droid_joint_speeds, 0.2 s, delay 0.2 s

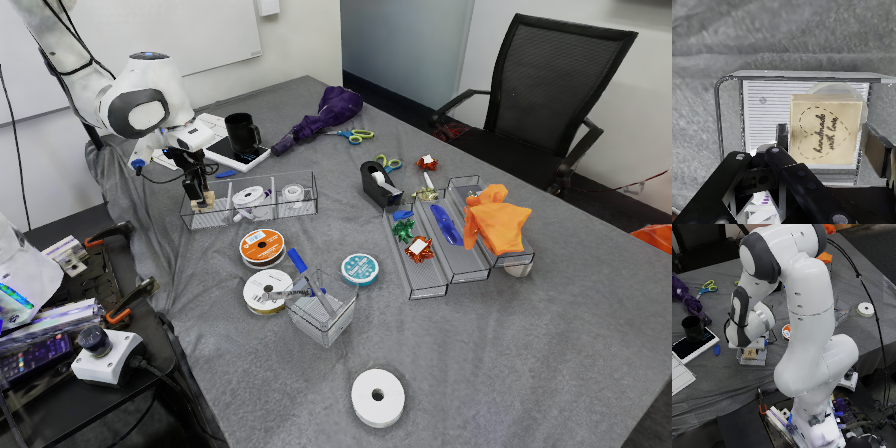R joints 7 16 3 -155 -9 172 45, 388 86 47, 1 0 -100, 46 89 1, 59. Camera 251 -713 606, 41 61 -68, 81 -59 -4

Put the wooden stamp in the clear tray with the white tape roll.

[0.06, -0.55, 0.00, -0.02, 0.32, -0.55, -0.24, 0.00]
